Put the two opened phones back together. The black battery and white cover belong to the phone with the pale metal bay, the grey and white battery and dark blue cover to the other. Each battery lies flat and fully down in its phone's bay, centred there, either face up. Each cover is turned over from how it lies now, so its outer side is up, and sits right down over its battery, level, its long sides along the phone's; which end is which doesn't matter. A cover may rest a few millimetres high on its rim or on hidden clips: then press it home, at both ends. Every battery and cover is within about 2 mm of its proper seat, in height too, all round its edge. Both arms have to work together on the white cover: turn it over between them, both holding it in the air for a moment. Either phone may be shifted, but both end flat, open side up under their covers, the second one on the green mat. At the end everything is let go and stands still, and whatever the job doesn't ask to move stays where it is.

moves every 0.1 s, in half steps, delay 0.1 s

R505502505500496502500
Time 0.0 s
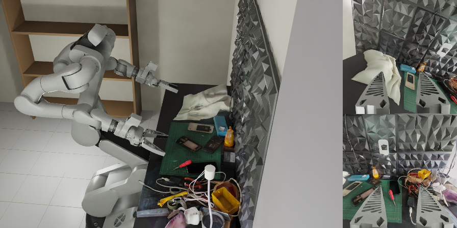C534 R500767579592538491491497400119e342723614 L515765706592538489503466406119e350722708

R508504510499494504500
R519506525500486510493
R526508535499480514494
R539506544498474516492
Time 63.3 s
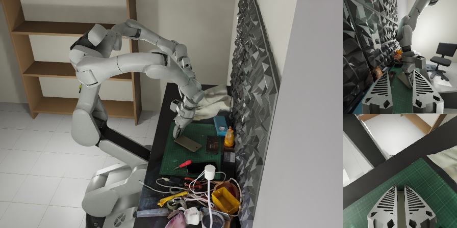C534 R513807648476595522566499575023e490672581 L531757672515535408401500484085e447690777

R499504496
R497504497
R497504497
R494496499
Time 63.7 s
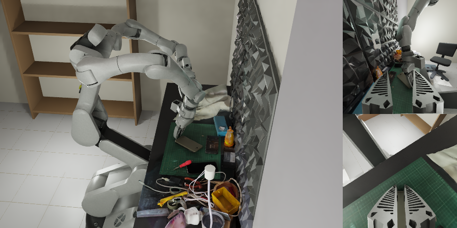C534 R514807648476594522566499575023e489671580 L531757672515535408401500484085e447690777

R492490500
R499470498502500500540
R506454493502500500540
R526448479502498500540
R541448467502498500526e493502469
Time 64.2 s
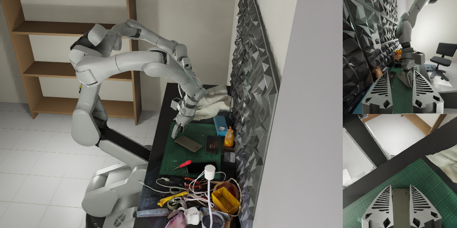C534 R515800645475594522566500575071e489669578 L531757672515535408401500484085e447690777

R550462465502500500515e495518470
R541482467
R527494476
R521494482
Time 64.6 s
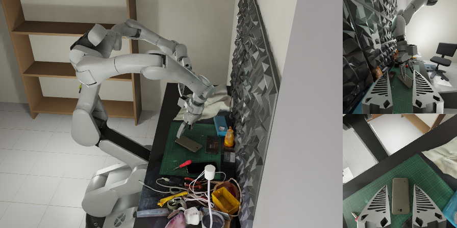C534 R524794638476594522566499575086e488671574 L531757672515535408401500484085e447690777

R510498492
R508500494
R508500492
R508500492
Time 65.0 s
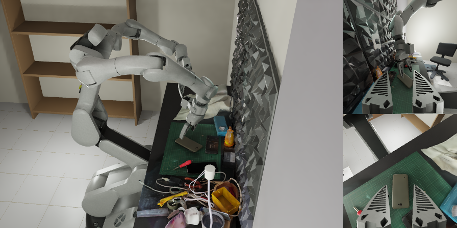C534 R527793635476594522566499575086e488672573 L531757672515535408401500484085e447690777

R505500495
R505500495
R503500495
R503500497
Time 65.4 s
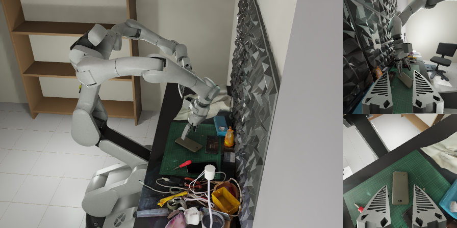C534 R529793633476594522566499575086e488674573 L531757672515535408401500484085e447690777

R505500497
hold
R498502501
R495502503
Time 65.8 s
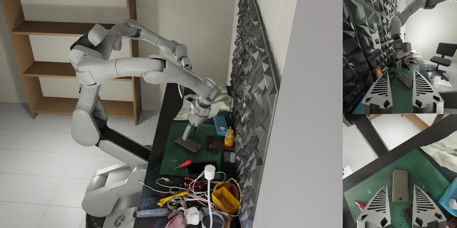C534 R530793632476594522566499575086e488675573 L531757672515535408401500484085e447690777

R495502503
R495502503
R495502503
R497502503
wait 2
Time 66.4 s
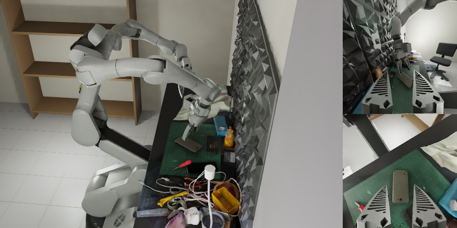C534 R530793633475594522566499575086e488675573 L531757672515535408401500484085e447690777

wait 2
R507504496499498498462
R513508489497498497462
R518516484495500495460
R521522480495500495481
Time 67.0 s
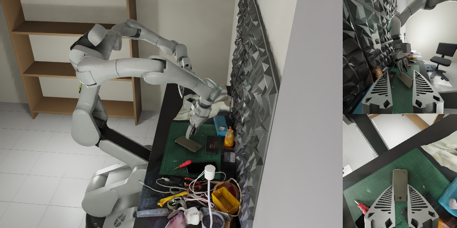C534 R532794631477595521565499576033e488676574 L531757672515535408401500484085e447690777

R521524480495500495491
R519528482493502494500
R514530485493500494500
R514528487495500495500
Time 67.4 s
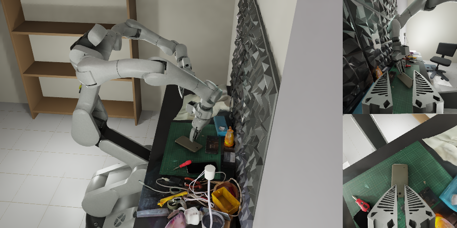C534 R535799629481597518565499576023e489678575 L531757672515535408401500484085e447690777

R509520490
R506518491497502497500
R506518491
R502516492
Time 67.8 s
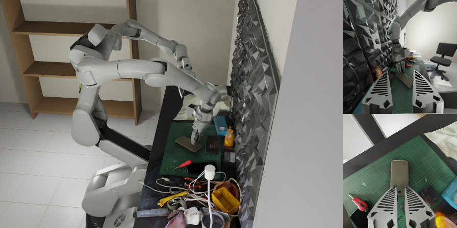C534 R537802628482597517565499576023e489679575 L531757672515535408401500484085e447690777

R502516492
R503514495
R503510495
R503508495
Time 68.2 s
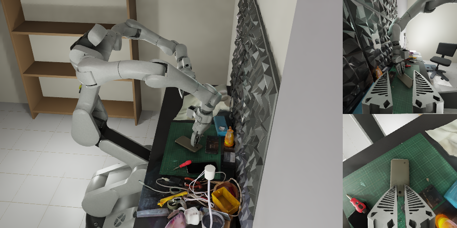C534 R537804627482597516565499576023e489681576 L531757672515535408401500484085e447690777

R501508494
R501508496
R501508494
R501508494
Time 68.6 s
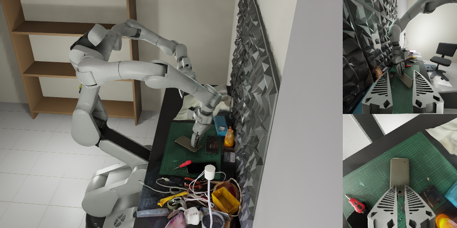C534 R537805627483597516565499576023e489682576 L531757672515535408401500484085e447690777

R501506496
R501504496
R501504496
R501504496
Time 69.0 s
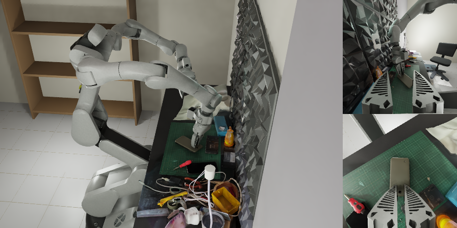C534 R537806627483597516565499576023e489682576 L531757672515535408401500484085e447690777

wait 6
R500504498
R503504497
R503506497
R501506496
R499508496
R499508496
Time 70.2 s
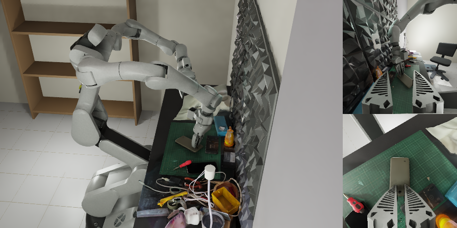C534 R538806627483597517565499576024e489683576 L531757672515535408401500484085e447690777

R499506496
R499506496
R497506495
R497506495
R499506496
R499506496
R499506496
R499506496
R499506496
R499506496
R497506495
R497506495
R499506496
R499506496
R499506496
R499506496
R497506495
R497506495
R498506493
R496506493
R496506493
R496506493
R496506493
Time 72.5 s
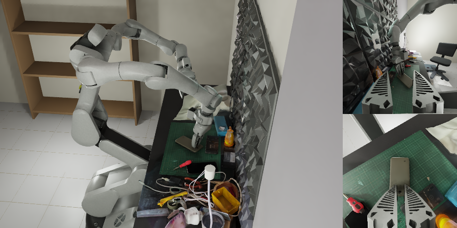C534 R538806627483597517565498576024e489683576 L531757672515535408401500484085e447690777

R496506493
R496506493
R496506493
R496506493
R496506493
R496506493
R496506493
R496506493
R496506493
R496506493
R496506493
R496506493
R496506493
R496506493
R496506493
R496508493
R496508493
R496508493
R496510493
R496510493
R496510493
R496510493
R496510493
R496510493
R496510493
R496510493
R496510493
R496510493
R496510493
R496510493
R496510493
R496510493
R496510493
R496510493
R496510493
R496508493
R496506493
R496506491
R494504490
R494504490
R494504490
R494504490
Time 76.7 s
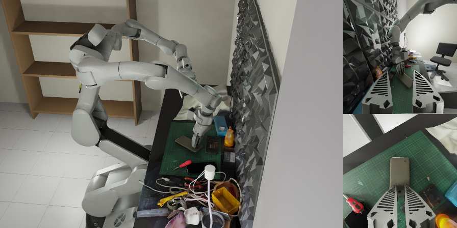C534 R538806627483597517565498576023e489682575 L531757672515535408401500484085e447690777

R494504490
R494504490
R494504490
R494504490
R494504490
R496504491
R496504491
R496504491
R496504491
R496504491
R496504491
R496504491
R496504491
R496504491
R496504491
R496504491
R496504493
R498504493
R499504496
R500506498
R500506498
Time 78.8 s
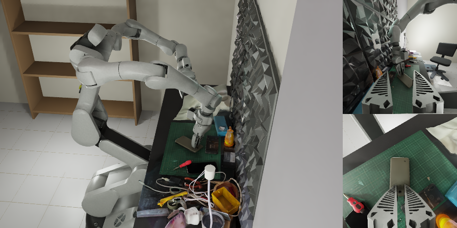C534 R538806627483597516565498576023e489682576 L531757672515535408401500484085e447690777

R500504500
R500504500
R500504500
R502504500
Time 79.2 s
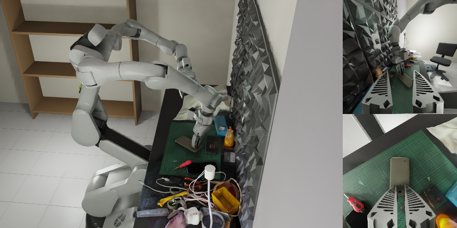C534 R538806627483597516565499576023e489683576 L531757672515535408401500484085e447690777

R501504502
R500504502
R500504502
R500504502
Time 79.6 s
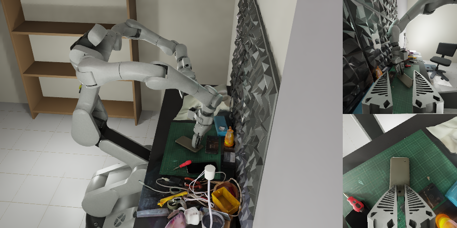C534 R538806627483597516565499576024e489683576 L531757672515535408401500484085e447690777

R500504502
R500504502
R498504501
R498504501
R500504502
R500504502
R498504501
R498504501
R498504501
R498504501
R498504501
R498504501
R500504502
R498504501
R498498501
R500492502
R497484503500502500540
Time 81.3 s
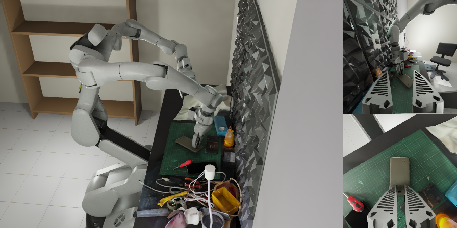C534 R538806627483597516565499576024e489683576 L531757672515535408401500484085e447690777

R495476505501502502540
R493474511503502503540
R488478514503500503526
R483480520505500505514
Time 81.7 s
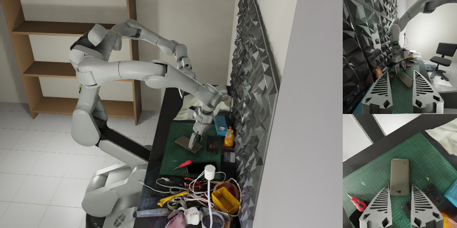C534 R536803627481597516565500576082e489681576 L531757672515535408401500484085e447690777

R483484520505500505500
R488488516
R488490514
R490490514
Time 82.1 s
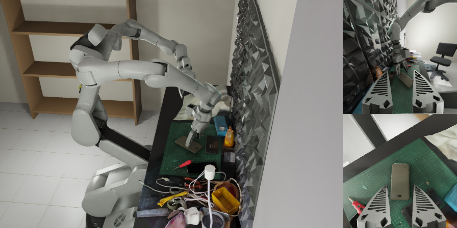C534 R533802630479596518564500577085e489680575 L531757672515535408401500484085e447690777

R493492513503502503500
R493492511
R496494509
R493494511
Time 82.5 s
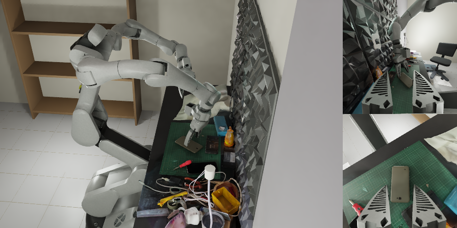C534 R532801631478596519565500576085e489679575 L531757672515535408401500484085e447690777

R493494513
R495494513502500500500
R500494508
R501494506
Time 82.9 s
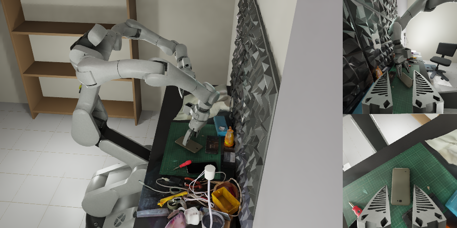C534 R530801632477596519564500576085e489679575 L531757672515535408401500484085e447690777

R501494506
R502494507
R502494507
R501494506
R501494504
R501496504
hold
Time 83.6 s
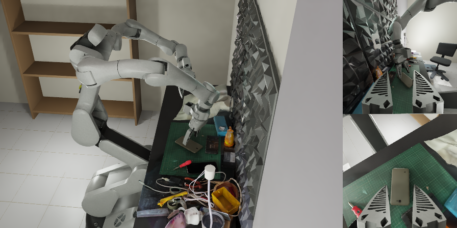C534 R531801632477595519565500576085e489678575 L531757672515535408401500484085e447690777

hold
hold
R502498499502506500500
R507498496502512500500
R517500490502522499500
